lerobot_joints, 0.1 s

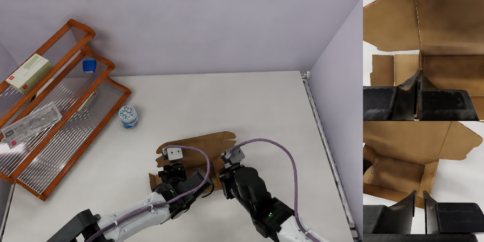R joints 33 71 30 5 7 6, 289 -138 84, 74 33 -59, 40 -91 -1, 16. L joints -55 110 67 -22 -42 -56, 302 20 36, 72 11 -68, 17 -99 1, 1. Camera 58 13 918, 46 -3 -89, -4 -100 1
{"right_j1.pos": 32.8, "right_j2.pos": 71.3, "right_j3.pos": 30.1, "right_j4.pos": 4.5, "right_j5.pos": 6.9, "right_j6.pos": 5.8, "right_grip.pos": 18, "left_j1.pos": -55.4, "left_j2.pos": 110.3, "left_j3.pos": 67.0, "left_j4.pos": -22.0, "left_j5.pos": -41.6, "left_j6.pos": -55.8, "left_grip.pos": 1}

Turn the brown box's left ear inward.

{"right_j1.pos": 31.7, "right_j2.pos": 63.1, "right_j3.pos": 21.0, "right_j4.pos": 9.7, "right_j5.pos": -2.4, "right_j6.pos": -2.1, "right_grip.pos": 6, "left_j1.pos": -54.8, "left_j2.pos": 110.0, "left_j3.pos": 67.9, "left_j4.pos": -25.3, "left_j5.pos": -39.8, "left_j6.pos": -55.9, "left_grip.pos": 0}
